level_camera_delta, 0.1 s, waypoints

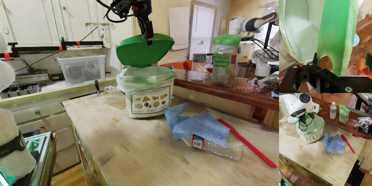R 35 -16 669, 15 86 49, -24 -45 86, 83. Camera 347, -1 33 94, 100 4 0

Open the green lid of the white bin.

R494468552468507480501
